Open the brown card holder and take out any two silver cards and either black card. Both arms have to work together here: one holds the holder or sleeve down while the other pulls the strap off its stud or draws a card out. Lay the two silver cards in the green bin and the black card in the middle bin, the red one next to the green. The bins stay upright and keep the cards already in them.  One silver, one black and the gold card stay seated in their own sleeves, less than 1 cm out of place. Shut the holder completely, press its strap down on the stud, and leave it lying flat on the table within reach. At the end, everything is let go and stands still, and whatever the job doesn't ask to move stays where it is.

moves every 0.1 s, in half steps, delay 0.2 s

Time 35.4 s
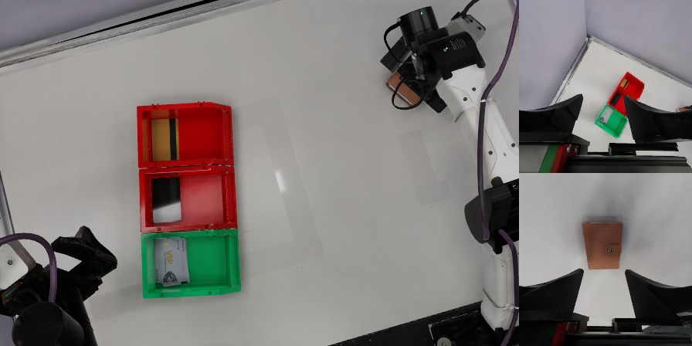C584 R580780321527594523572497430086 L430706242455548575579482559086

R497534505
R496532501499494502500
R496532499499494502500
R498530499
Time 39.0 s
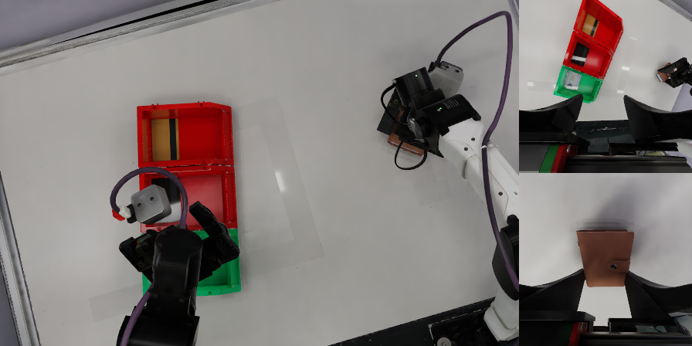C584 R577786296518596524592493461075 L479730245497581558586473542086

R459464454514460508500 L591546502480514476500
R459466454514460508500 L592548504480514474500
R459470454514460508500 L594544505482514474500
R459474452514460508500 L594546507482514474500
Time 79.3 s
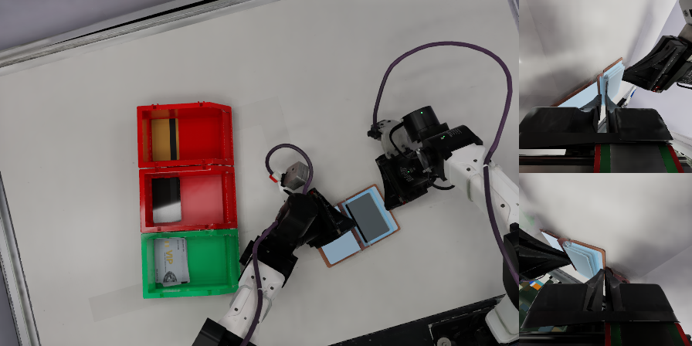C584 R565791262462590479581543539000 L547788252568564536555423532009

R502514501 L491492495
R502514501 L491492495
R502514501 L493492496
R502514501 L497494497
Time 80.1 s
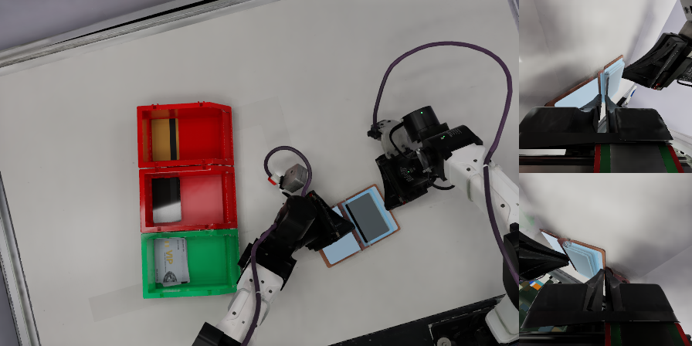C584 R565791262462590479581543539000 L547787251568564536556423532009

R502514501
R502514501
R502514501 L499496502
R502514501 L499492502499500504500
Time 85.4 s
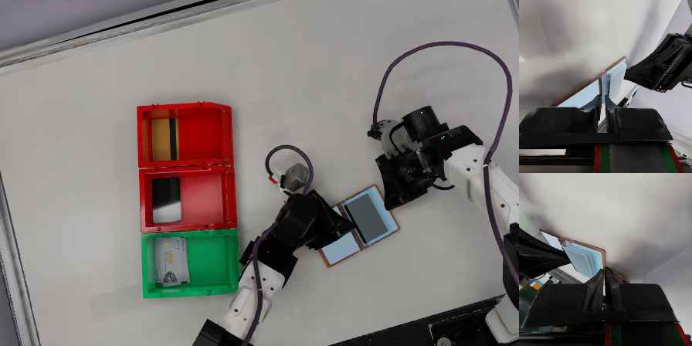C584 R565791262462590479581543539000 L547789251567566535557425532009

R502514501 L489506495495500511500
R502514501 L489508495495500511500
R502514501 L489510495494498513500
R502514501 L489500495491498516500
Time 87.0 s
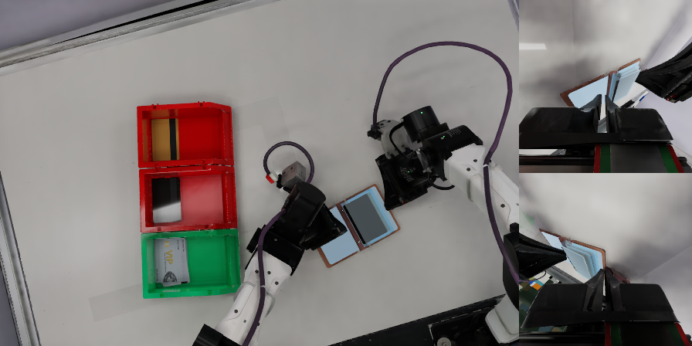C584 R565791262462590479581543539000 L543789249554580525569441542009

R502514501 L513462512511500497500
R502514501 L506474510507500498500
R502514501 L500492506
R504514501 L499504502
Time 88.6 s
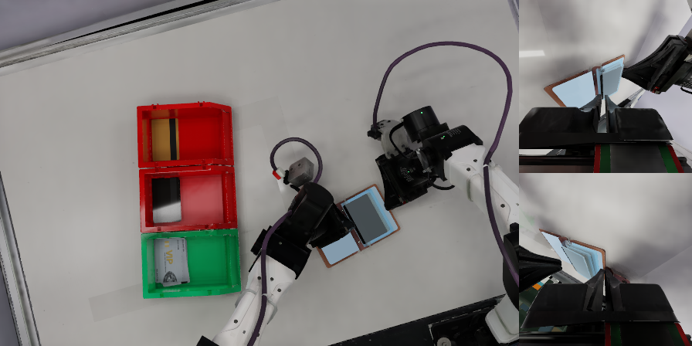C584 R565791262462590479581543539000 L545783251556578529568437537009

R502514501 L505518503
R502514501 L509512506
R504514501 L510508509
R502514501 L514508510
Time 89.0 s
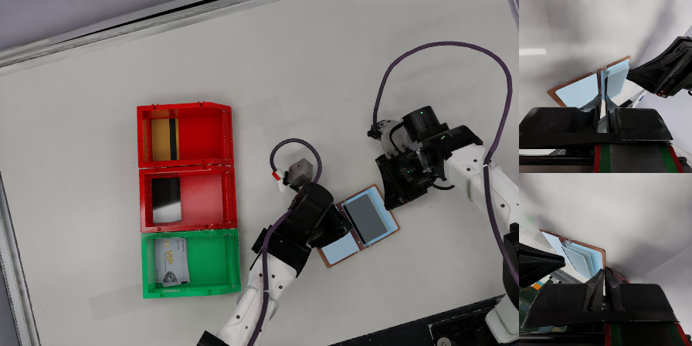C584 R565791262462590479581543539000 L545786251555579528569439539009

R502514501 L515506512
R502514501 L517502515505498497500
R502514501 L517498513505498495500
R502514501 L517496513505498495500
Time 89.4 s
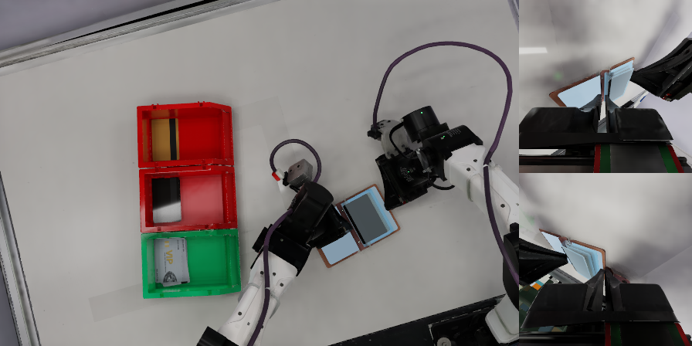C584 R565791262462590479581543539000 L545788251554580527570440539009

R502514501 L516494510505498495500
R502514501 L514496510
R504514501 L514496510
R502514501 L514496510
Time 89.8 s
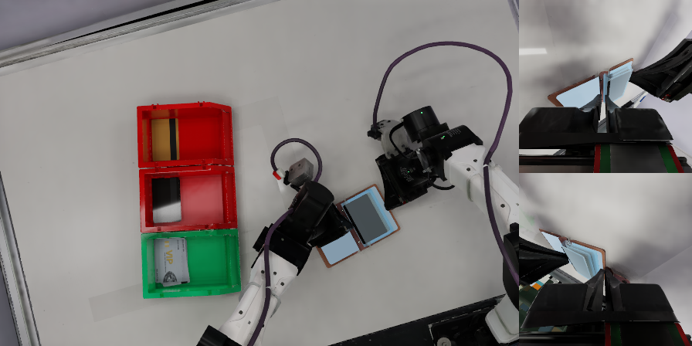C584 R565791262462590479581543539000 L546788251554579527569439539009

R502514501 L512496508
R502514501 L509496506
R504514501 L505498505
R502514501 L501498504
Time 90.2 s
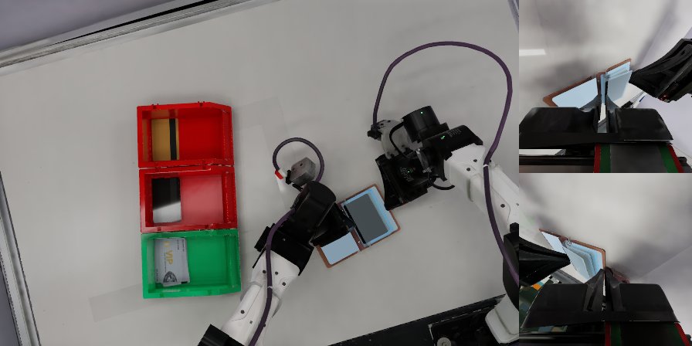C584 R565791262462590479581543539000 L547788252555579528569438538009

R502514501
R502514501
R502514501
R502514501
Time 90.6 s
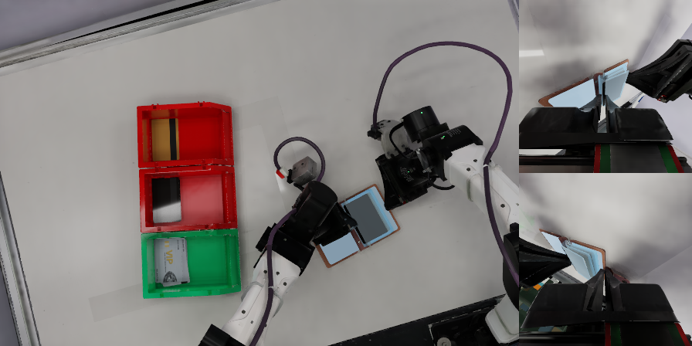C584 R565791262462590479581543539000 L548787252555578529568437538009

R502514501
R502514501 L498502499499502502495
R502514501 L498500499499502502495
R504514501 L499502498499500502494
R504514501 L497502497
R502514501 L497502497
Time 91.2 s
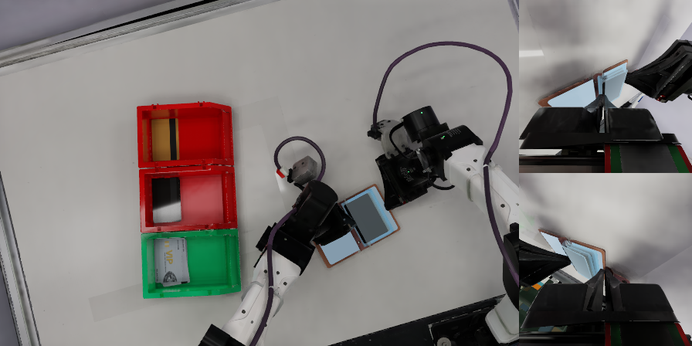C584 R565791262462590479581543539000 L548787253555578530568437538001

R502514501 L497502497
R502514501 L497502497
R504514501 L497502495
R502514501 L497502495
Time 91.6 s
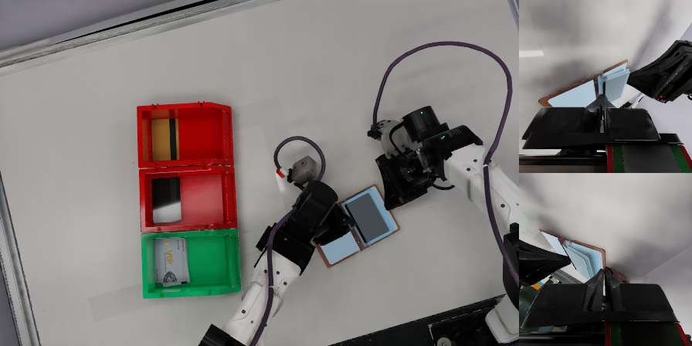C584 R565791262462590479581543539000 L548787253555578530568437538000

R502514501 L499502496
R502514501 L499502496
R504514501 L499502496
R502514501 L499502496
R502514501 L499502496
R502514501 L499502496
R504514501 L499502498
R504514501 L499502496
R502514501 L499502496
R502514501
R502514501
R504514501 L495498495505502489514
R502514501 L491492494510502478507
R502514501 L491484495517502467508
R504514501 L496468501521502460500
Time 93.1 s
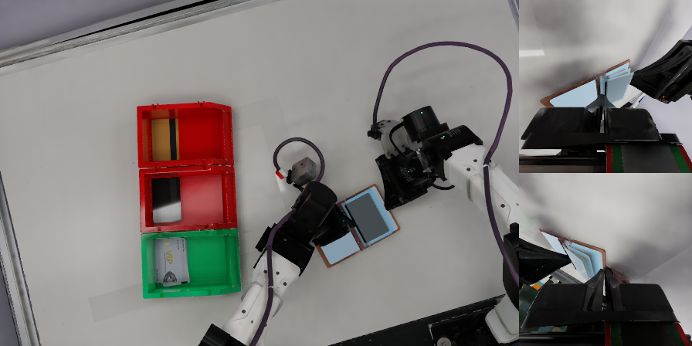C584 R565791262462590479581543539000 L547789252556578530568437538005

R504514501 L497466510517500469500
R502514501 L502466517513498476500
R504514501 L505468520510498486500
R504514501 L503468519508498488500
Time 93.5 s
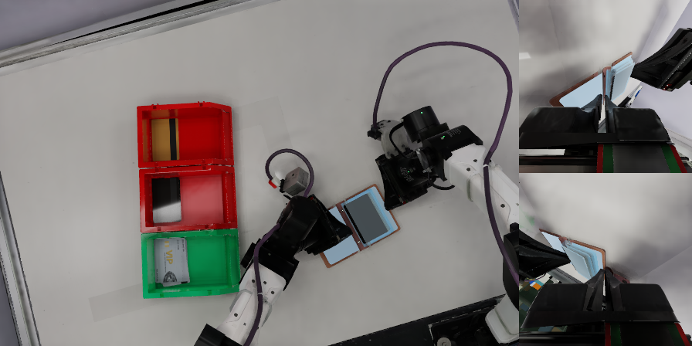C584 R565791262462590479581543539000 L546789248565569533560427534007

R504514501 L503468519508498488500
R502514501 L503468519508498488500
R504514501 L504470518507498489500
R504514501 L503476513506500493500
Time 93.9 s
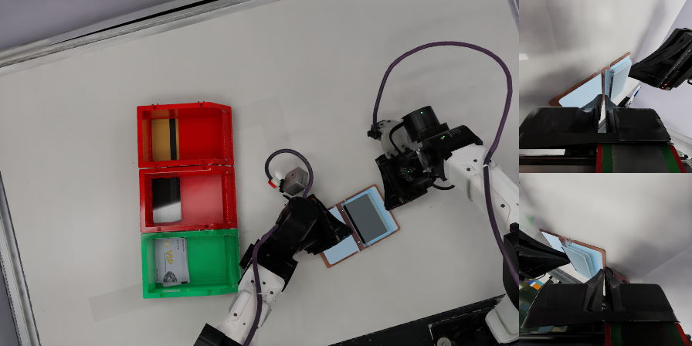C584 R565791262462590479581543539000 L546789249566567534559426533007

R504514501 L504480507503500495500
R504514501 L503486503
R502514501 L501492502
R502514501
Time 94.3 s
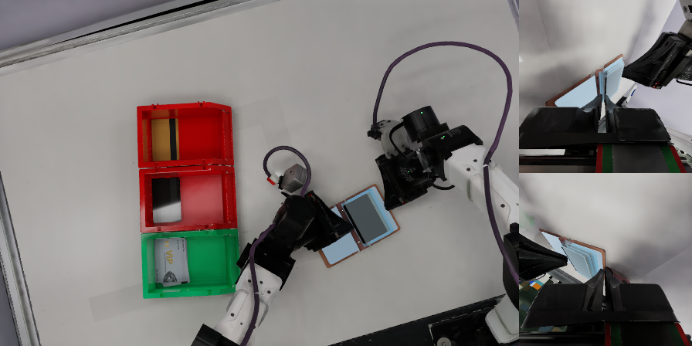C584 R565791262462590479581543539000 L546786251568564536556423532007

R504514501
R504514501
R504514501
R504514501 L502504501
R504514501 L504508501
R502514501 L505510503
R504514501 L507512504
R504514501 L507514504
R504514501 L509516505
R502514501 L509518505
R502514501 L509522505
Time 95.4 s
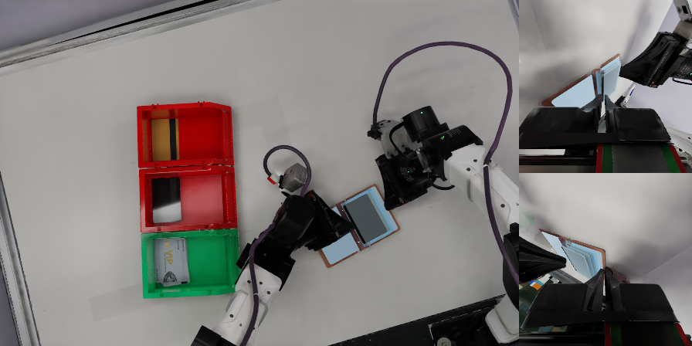C584 R565791262462590479581543539000 L546785251569563536555422531007

R504514501 L509524505
R504514501 L510526503
R502514501 L508528502
R504514501 L508530502
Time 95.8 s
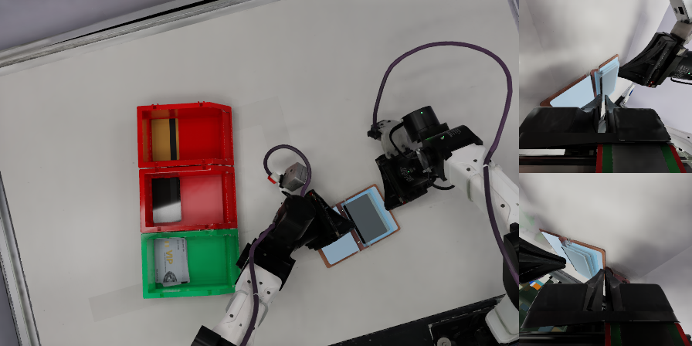C584 R565791262462590479581543539000 L547785252569562537554422531007

R504514501 L508530502
R504514501 L508530500
R504514501 L508528500
R504514501 L508526500
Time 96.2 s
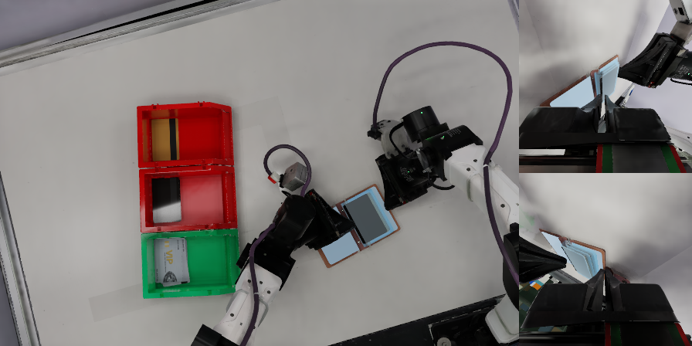C584 R565791262462590479581543539000 L547785252569562537554422531007

R504514501 L504524501
R504514501 L503514503
R502514501 L504504501
R504514501
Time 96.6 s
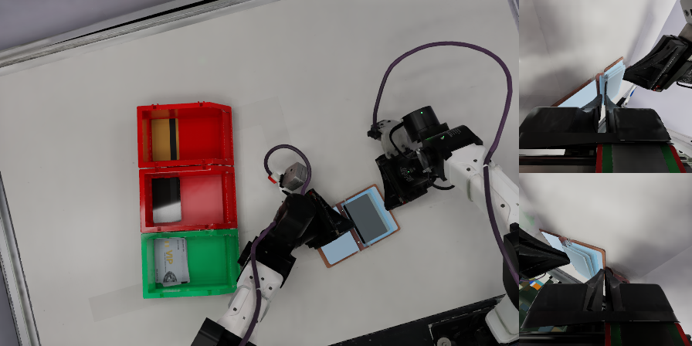C584 R565791262462590479581543539000 L547788252569563536555423532007

R504514501
R504514501
R504514501
R504514501
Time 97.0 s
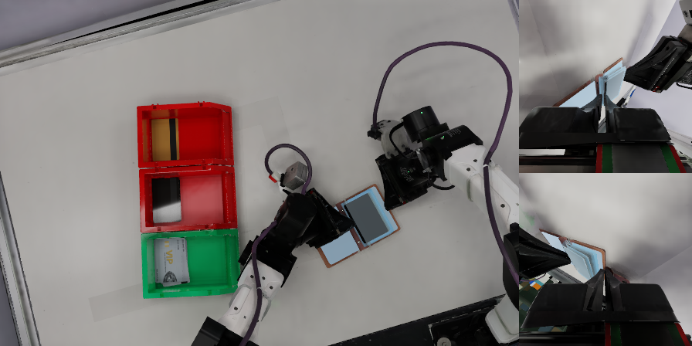C584 R565791262462590479581543539000 L547788252569563536555422532007

R504514501
R504514501
R504514501
R501498502503496495500 L495496497
R499484502504494493500 L491490494
R497470503506494491500 L489486493
R495456505506494491500 L486480490
R493456504506496491514 L486480492
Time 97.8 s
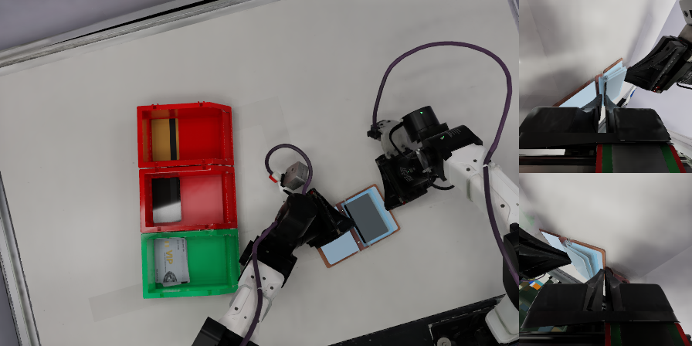C584 R565791262464591479582542540000 L547788252568563537555422532007

R489458503506498493511 L486482490
R486460496505500495521 L486482492
R489462495505502495511 L488482492
R489460495505504495519 L488482492
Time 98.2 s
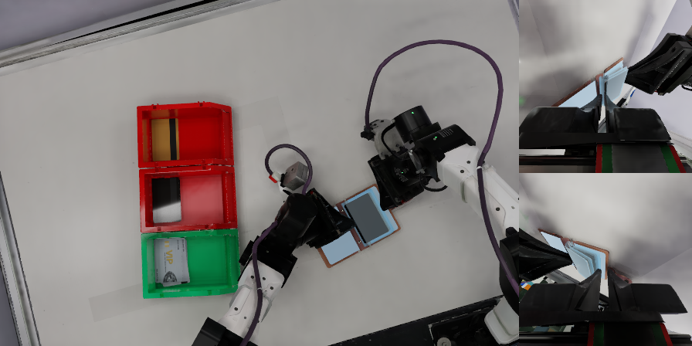C584 R563790262467592480581538544013 L547788252568563537555423532007

R484464491503504497515 L488482492
R482474491501504498512 L489484493
R482486491500502500506 L493490494
R482494491 L496496499
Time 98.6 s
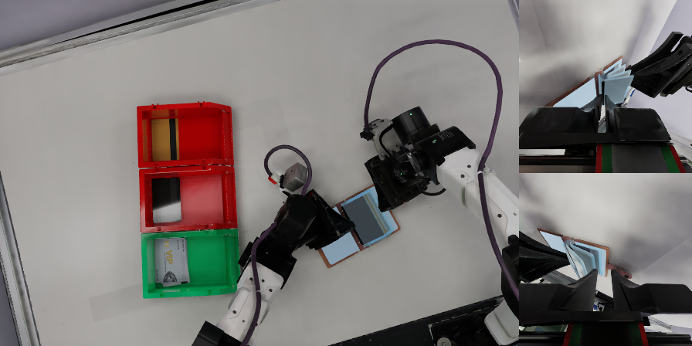C584 R564788262471594483583534545029 L547787251568564536555423532007

R484500491 L496502499
R484504490
R484510490
R484514490
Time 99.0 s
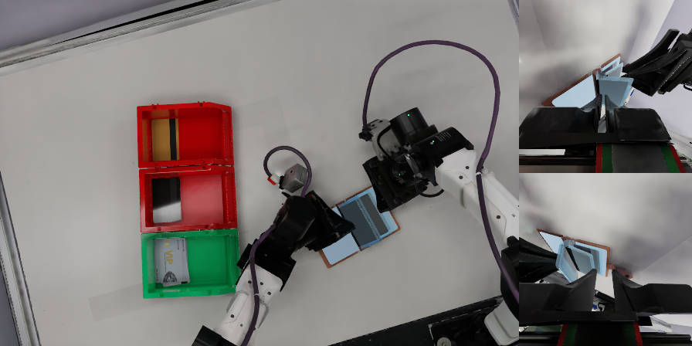C584 R564788262472594483583533545031 L546785251568564536555423531007

R486518490
R486524490
R486528490
R486528490
R486528490
R486528490
R486528490
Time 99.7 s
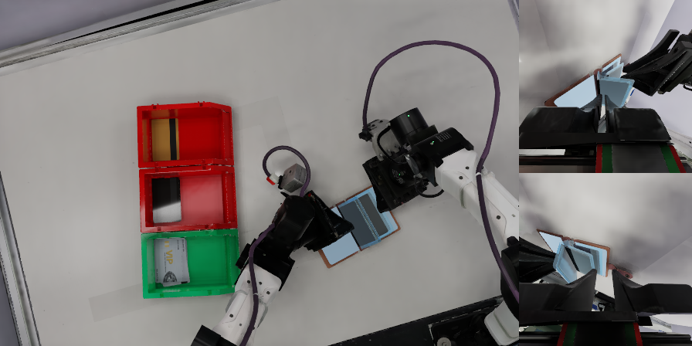C584 R564788262472594483583533545031 L546786251568564536555423532007

R486528490
R486528490
R486528490
R486528490
R486528490
R486528490
R486528490
R486528490
R486528490
R493518494 L498498499
R499510498 L496496499
R506502500 L494494498
R514494504 L492492498
R512484503 L490490497
R508474500 L490486497
R506466500 L492486498
R506460502 L496486499
R504456501 L496490499
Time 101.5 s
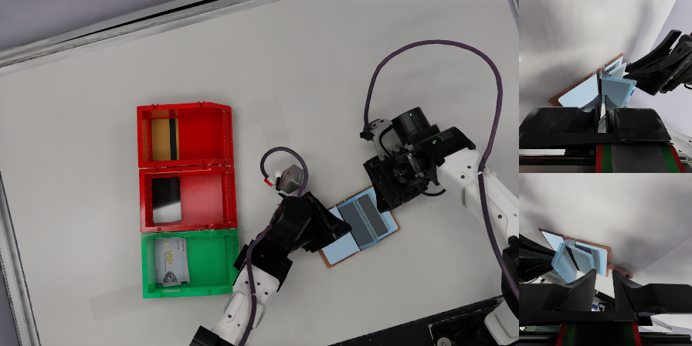C584 R563788262470594483582535545032 L545786250568564536555423532007

R504458501 L496492499
R501454498 L496492499
R501452498 L496492499
R499446498 L496494499
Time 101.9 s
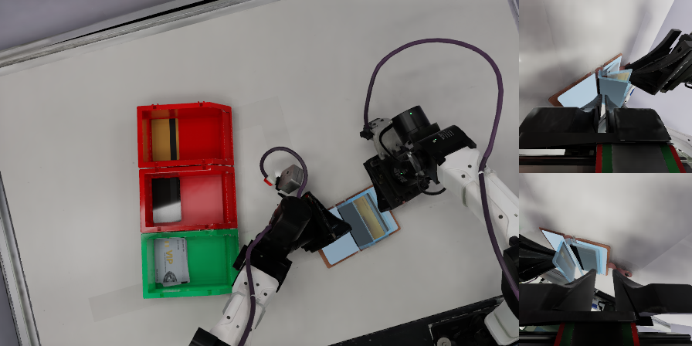C584 R564787262471594482582534545033 L545785250568564536555423532007

R498444499 L498496499
R499446498
R499450498
R501454498
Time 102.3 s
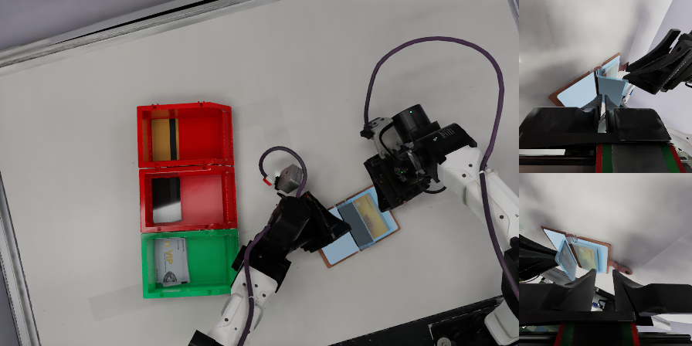C584 R564786262471594482583534545033 L544784250568563536555423531007

R500454500
R499454502
R498454501
R498460501
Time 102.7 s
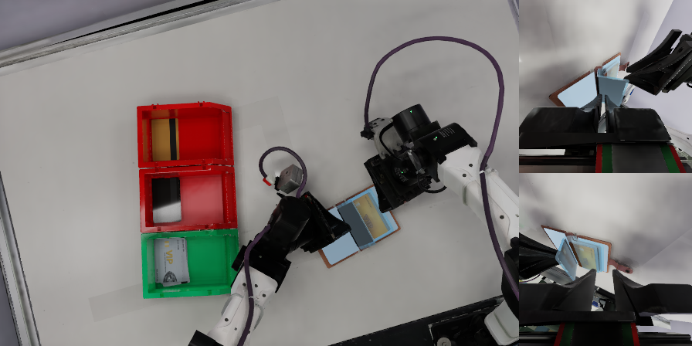C584 R564785262472594481583534545033 L544784250568564536555423532007

R499472498
R502490494
R502502494
R499506496
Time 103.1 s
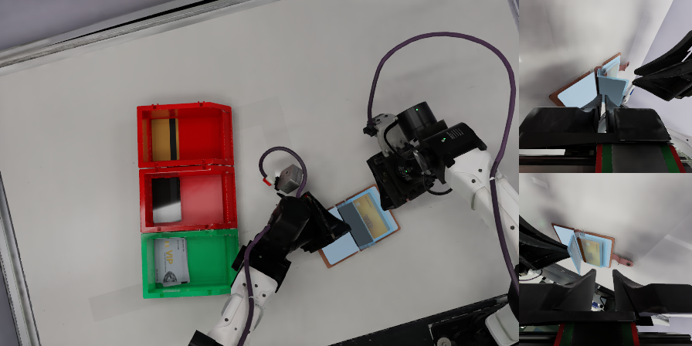C584 R564779263470594484582534546033 L544784250568564536555423532007

R498506499
R498506499
R498506501
R498506501
R498506499
R498506499
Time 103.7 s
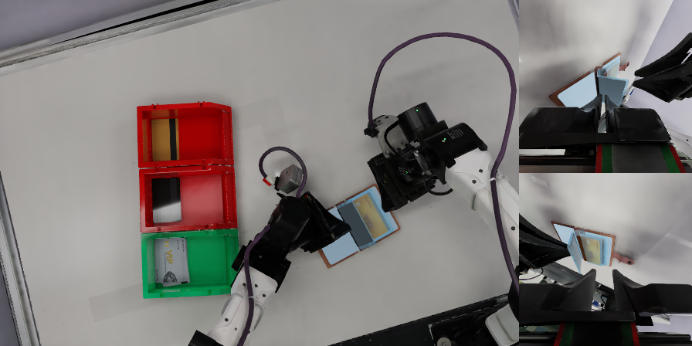C584 R564779262471594483583534545033 L544784250568564536555423532007

R498506499
R498506499
R477492485497502505500
R455478467494502509500
R459478468494502507500
R449480466497502505500
R447482467
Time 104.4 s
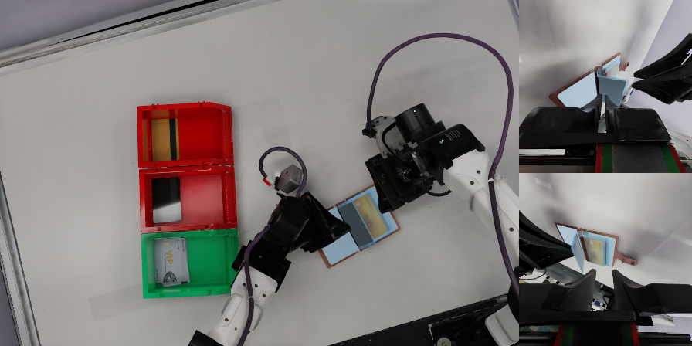C584 R561778261469593482583536543033 L544784250568564536555423532007

R453488473
R458496478
R482506491503502505500
R498516499
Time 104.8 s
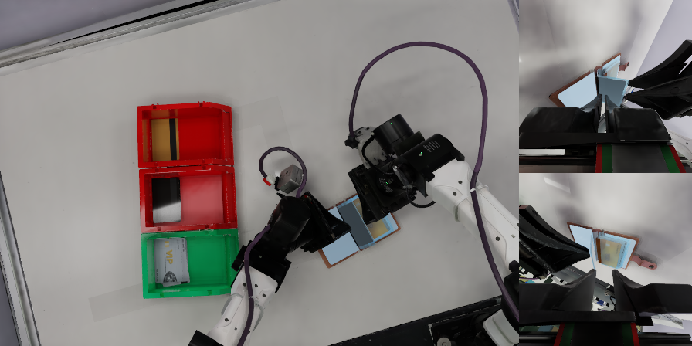C584 R554778256469593480582537543033 L544784250568564536555423532007

R515522504
R527524509
R534528513
R541534517
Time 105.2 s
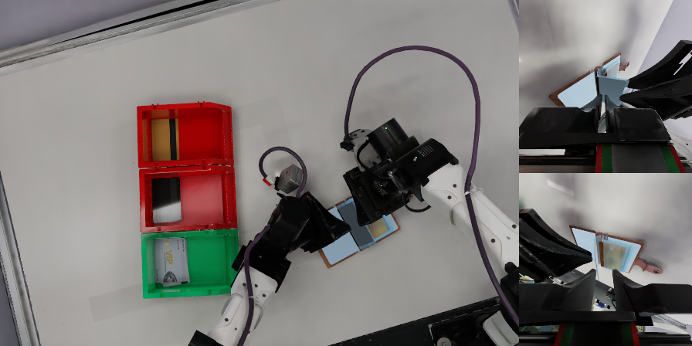C584 R553780256468593481583538542033 L544784250568564536555423532007

R538540514
R532542511502494501500
R524532504502492501500
R520528503502492501500
